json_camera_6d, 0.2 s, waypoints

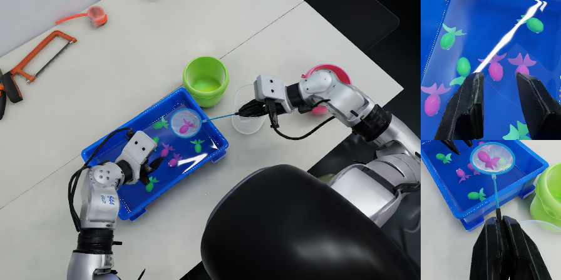R 74 -62 628, -83 23 51, -6 -95 32, 4. L -129 33 670, 46 -30 84, 74 65 -17, 30. Camera 726, 0 -31 -95
{"right": {"position": [0.074, -0.062, 0.628], "rotation": [-0.557, -0.233, -0.797, -0.062, -0.946, 0.319], "gripper": 0.004}, "left": {"position": [-0.129, 0.033, 0.670], "rotation": [0.489, -0.702, -0.517, 0.744, 0.645, -0.173], "gripper": 0.030}}

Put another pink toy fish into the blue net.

{"right": {"position": [0.074, -0.062, 0.628], "rotation": [-0.557, -0.232, -0.798, -0.062, -0.946, 0.319], "gripper": 0.000}, "left": {"position": [-0.125, 0.033, 0.688], "rotation": [0.488, -0.696, -0.527, 0.738, 0.651, -0.175], "gripper": 0.031}}
